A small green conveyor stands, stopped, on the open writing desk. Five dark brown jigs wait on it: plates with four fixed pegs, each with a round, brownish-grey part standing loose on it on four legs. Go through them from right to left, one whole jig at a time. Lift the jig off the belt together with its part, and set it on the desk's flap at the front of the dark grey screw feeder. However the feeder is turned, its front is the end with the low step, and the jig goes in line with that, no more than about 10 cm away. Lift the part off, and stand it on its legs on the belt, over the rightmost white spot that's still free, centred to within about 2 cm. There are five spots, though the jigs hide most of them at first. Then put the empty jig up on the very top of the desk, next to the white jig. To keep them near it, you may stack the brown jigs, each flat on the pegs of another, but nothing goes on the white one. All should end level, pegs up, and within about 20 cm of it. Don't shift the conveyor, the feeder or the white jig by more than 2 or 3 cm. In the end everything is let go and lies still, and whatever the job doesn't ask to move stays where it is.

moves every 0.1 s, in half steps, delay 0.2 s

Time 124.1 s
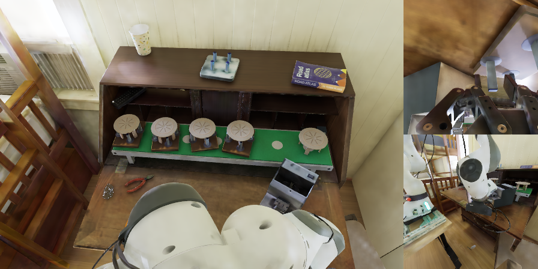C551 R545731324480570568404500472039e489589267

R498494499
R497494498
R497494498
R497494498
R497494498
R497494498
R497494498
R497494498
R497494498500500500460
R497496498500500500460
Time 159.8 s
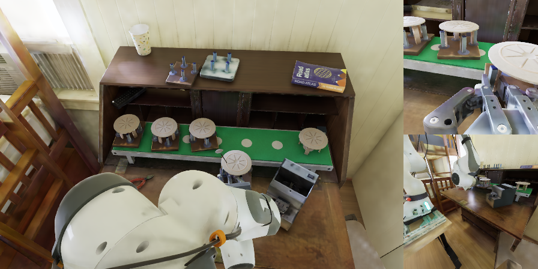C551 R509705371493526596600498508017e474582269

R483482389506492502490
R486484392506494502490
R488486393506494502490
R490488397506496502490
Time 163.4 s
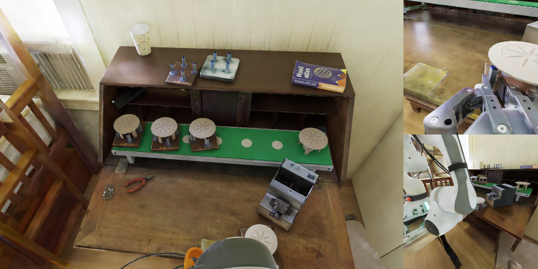C551 R526733314477526594597496525017e507601251

R489496504507502501490
R493494502
R496494502
R497494500
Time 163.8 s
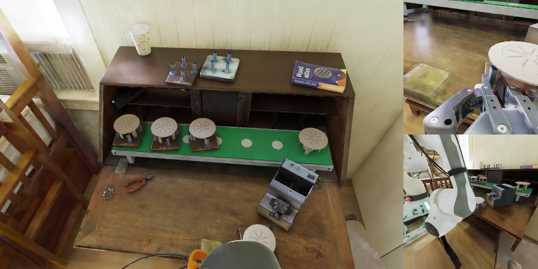C551 R525734314477524594597496524017e508602251

R497494500
R500494500
R500494500
R500494500
R501496498
R501496498
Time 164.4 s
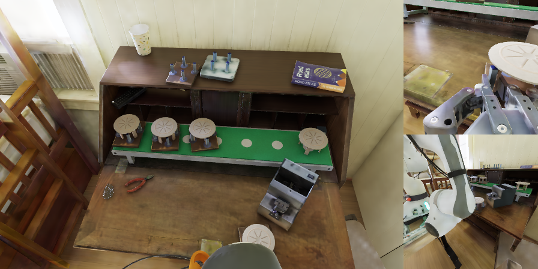C551 R524734314478522595597496524017e509603250

R501496498
R501496498
R501496498
R501496498498500499514
R501494498498500499512
R506494477498506499512
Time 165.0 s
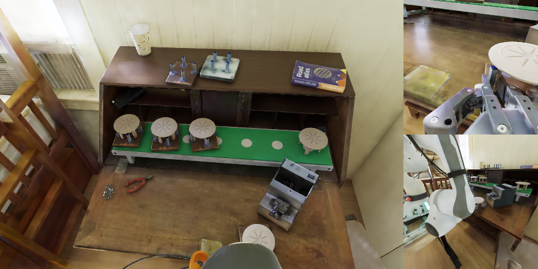C551 R524734315478522595597496524017e508602250

R510504452494512501500
R514508424492514501500
R512508405493516502500
R504510411493512502500
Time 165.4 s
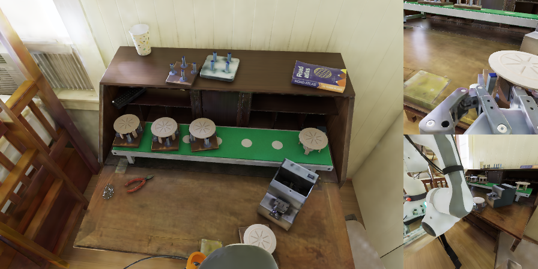C551 R525730313481520596598494521030e507600248

R497510423482498494500
R493512435468486485500
R493508448459476478500
R496508453450472473500
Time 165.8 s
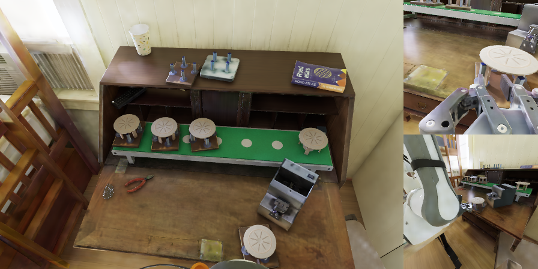C551 R528727301488521597599493514030e503597244

R498504460448470469510
R497502465446472468510
R500498472446472468507
R503494474448472469500
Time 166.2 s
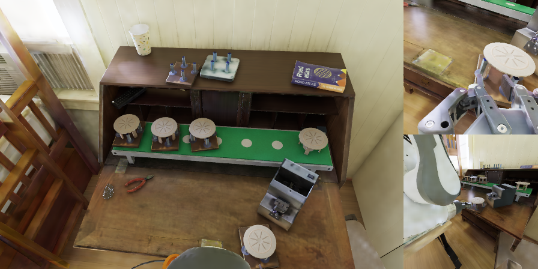C551 R529724296482537591595481527036e493589246

R505490481448472469500
R510488487451472469500
R511484496452472467500
R513482503452472467500
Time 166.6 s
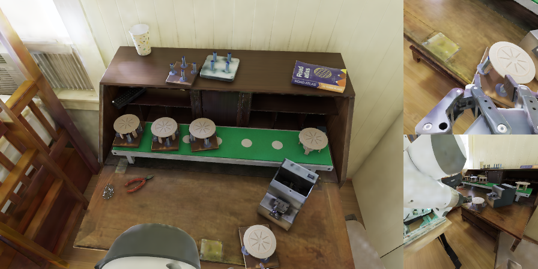C551 R529719295478557579585472544040e479581250

R514482511453472466500
R516480515455470467500
R517480521456470465500
R519480525458470466500
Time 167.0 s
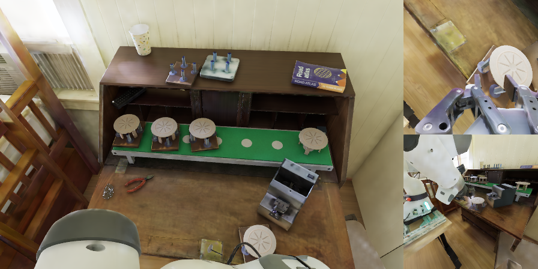C551 R528714297476573565572468562040e465577252

R519480531458470466500
R520482536458468466500
R520484539461468466500
R521484545463468466500
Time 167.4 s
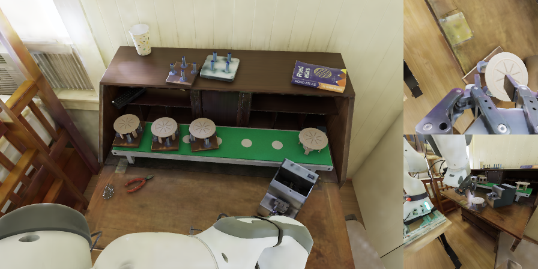C551 R528710301478586547555472578040e453575254

R521488547463468466500
R521488550465466467500
R521492555465466467500
R520492559466464468500
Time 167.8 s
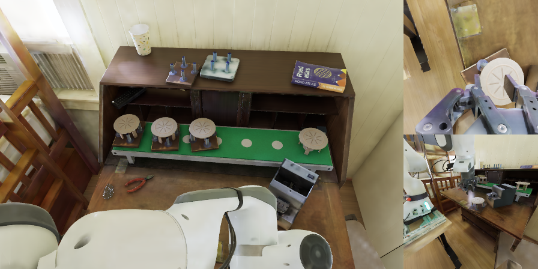C551 R526707306483595527536481591040e446575255

R520494565468464470500
R521494570471464469500
R520498572472464470500
R517500575474462472500
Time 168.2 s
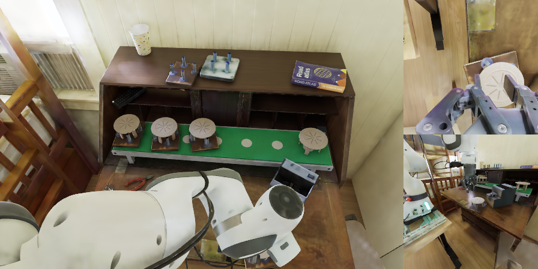C551 R524706309492600505517497598040e443575257

R513506577473462473500
R511510580474460474500
R508516580475460477500
R504520582475462480500
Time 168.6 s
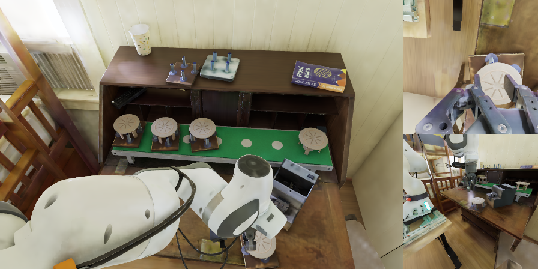C551 R523706312506599486500514599040e441575259

R502524581474462482500
R499526581474462482500
R498528583475462483500
R494530585477462484500
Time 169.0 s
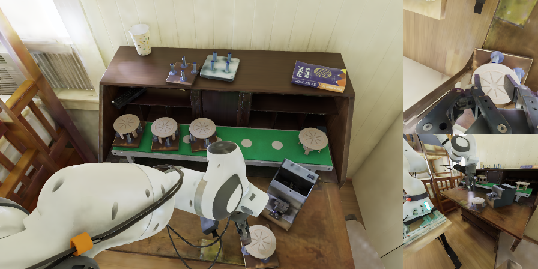C551 R522708314522593469485534593040e444576262

R491534585477462484500
R487536584477462484500
R487534584488472493500
R485536583489474494500
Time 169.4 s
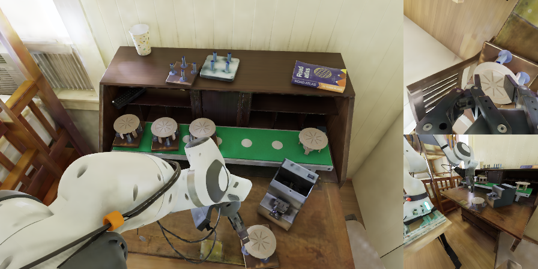C551 R522710315539582457475554580040e450576266

R488536580491476495500
R486536578491476493500
R482542578489476494500
R478544577489474494500
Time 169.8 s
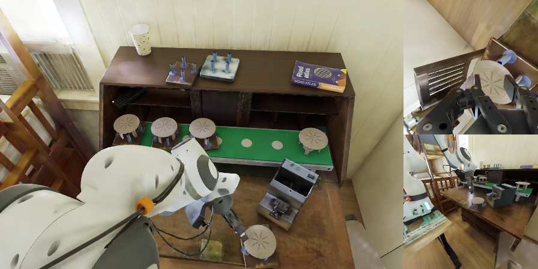C551 R521711316550572452471566570040e457578269

R476546575489474494500
R478544572496480499500
R480542571502486504500
R484538569507490508500
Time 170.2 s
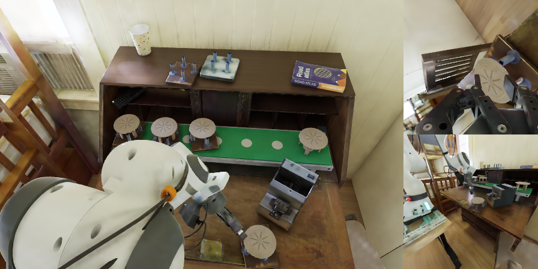C551 R520713317560562450470576558040e463580273

R488534567509492507500
R486532566509494507500
R485532564509494507500
R485532554508496509500
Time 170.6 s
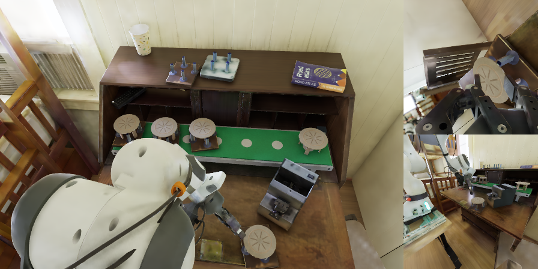C551 R520714319562560450470577556040e466581275

R487530536507498508500
R492526517502500507500
R496518505
R498510499
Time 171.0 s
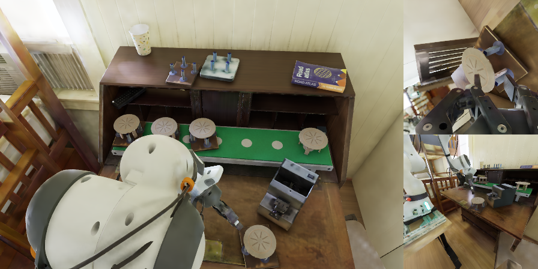C551 R519716326562563453467575558040e469583277

hold
R498496499
R498494499
R498494499
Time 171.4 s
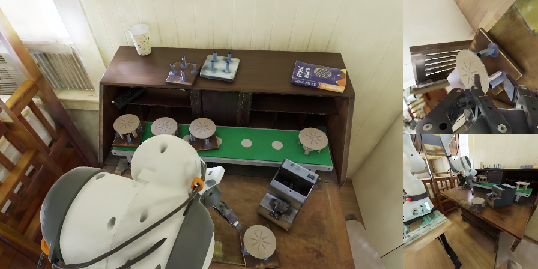C551 R518718326560565453466574558040e472584279

R500494497
R501494498
R501494498
R501494498
R500494497
R501496496
R499498494
R498500493
R497500495
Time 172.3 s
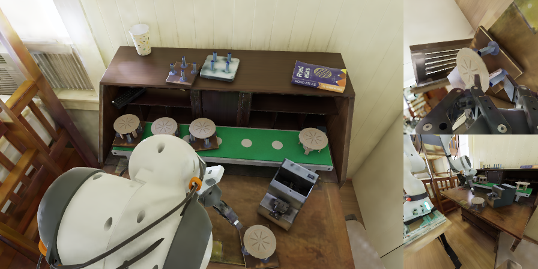C551 R519718327561564453466574558040e471584278

R498500496
hold
R496508499491490493500
R493514499478482485500
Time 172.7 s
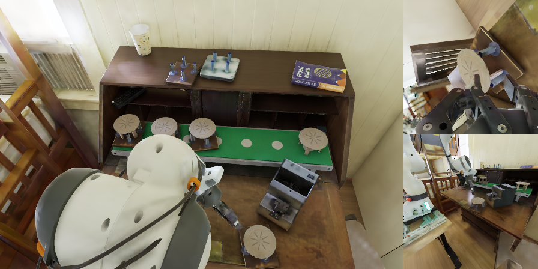C551 R518717326561564453466574558040e471584278

R493520499469474478500
R490526500464474474500
R493528502472482480500
R498530503471484479500
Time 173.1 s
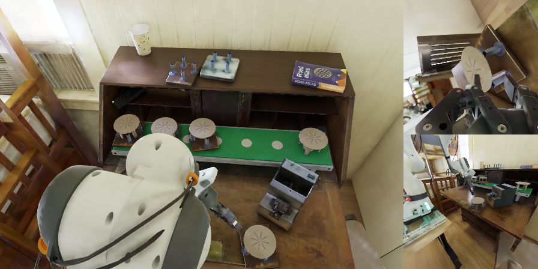C551 R518717325569556454466581548040e471585281

R505528507469484475500
R507526511464480471500
R504528514461480469500
R504528514461480469500
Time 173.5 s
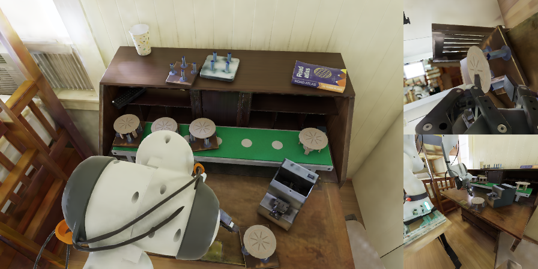C551 R517719324580541455471590531040e474591289

R507526513459480468500
R507524513471488475500
R504522514482494484500
R503518515492498491500
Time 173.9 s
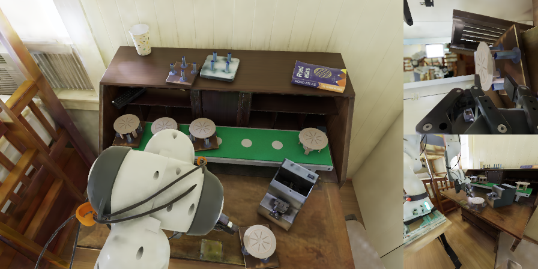C551 R517720323589521459482598511040e476599299

R506510515495500493500
R504506514497500495500
R504508511497500495500
R503510510
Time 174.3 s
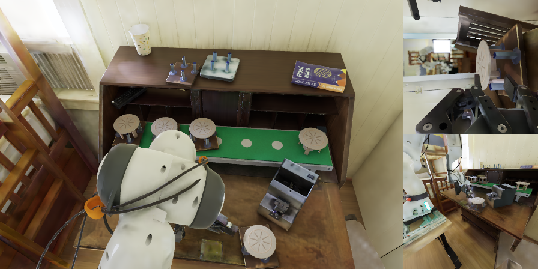C551 R517722324590516460485599506040e477603303

R499512507
R498510503
R499504502
hold
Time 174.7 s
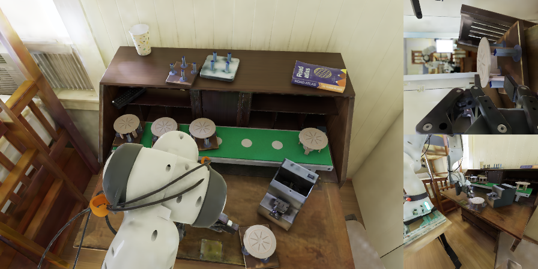C551 R518723325591514460487599505040e478606305

R501496498
R501494498
R501494498
R501494498
R501494498
R501494498
R501494498
R501494498
R516496492
R528498487
R536502483
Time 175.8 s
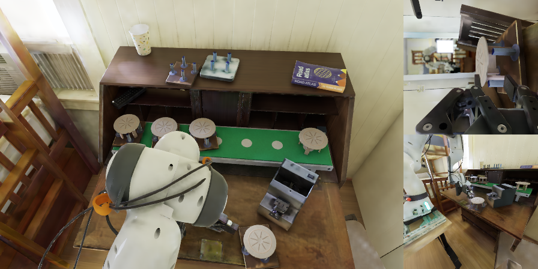C551 R518723325591513460487599505040e479607306

R529504482
R525508484
R522510485502500507500
R521510486502498507500
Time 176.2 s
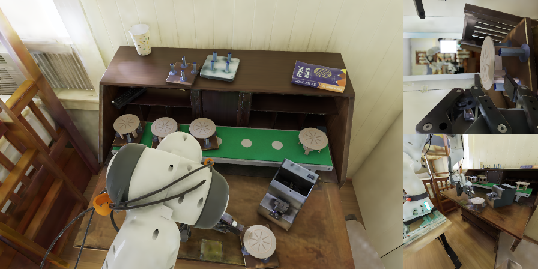C551 R522722324591511460490599504040e479606305

R520510485502498507500
R520510485499498507500
R520510485499500507500
R518510486501500508500
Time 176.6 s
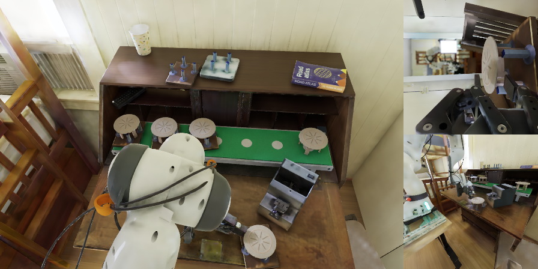C551 R525722323591511460490599505040e480606304

R513510490501500508500
R506510492501498508500
R502510494499498507500
R502510494499498507500
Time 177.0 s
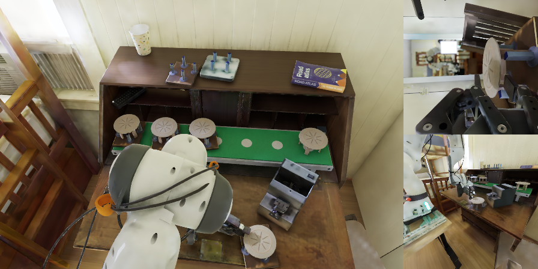C551 R528722322591511459491599505040e481605303

R501512496499498507500
R501508496499498507500
R502504497
hold
